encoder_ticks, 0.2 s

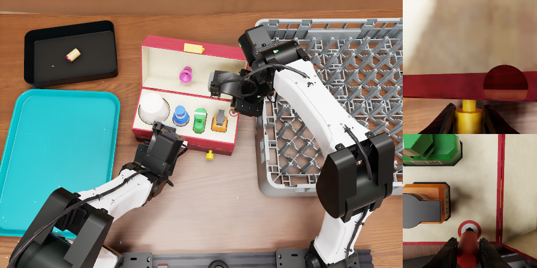R joints 21 114 98 -67 -15 -58, 375 -63 138, 6 30 -95, 98 -19 0, 15. L joints -29 91 31 -1 -24 -7, 302 151 23, 58 11 -81, -18 -95 -26, 21. Camera 32 36 907, 33 -1 -94, -2 -100 1
2285,3349,3167,1286,1876,1389,15,1719,3082,2398,2040,1780,1969,21

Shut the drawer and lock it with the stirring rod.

2288,3332,3121,1308,1880,1392,9,1713,3073,2393,2038,1773,1964,15
